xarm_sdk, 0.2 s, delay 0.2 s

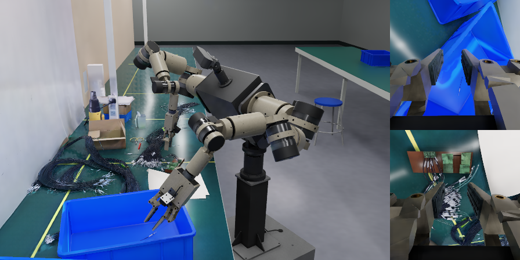R 404 -210 128, 9 -11 -99, 75 66 0, 33. L 822 476 217, 50 -29 -82, 35 -79 50, 26. Base. Head -21 66. Camera 1227 1358 859, -50 -80 -34, -85 53 0
right.set_servo_cartesian([403.9, -209.8, 127.7, -179.8, 8.3, 131.2])
right.set_gripper_position(369)
left.set_servo_cartesian([822.0, 476.3, 217.4, 148.5, -17.0, 34.2])
left.set_gripper_position(292)
base.move(0.0, 0.0, 0.0)
head.move(-20.6, 66.0)

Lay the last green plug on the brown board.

right.set_servo_cartesian([404.2, -207.7, 130.4, -180.0, 8.5, 131.4])
right.set_gripper_position(353)
head.move(-20.5, 66.0)
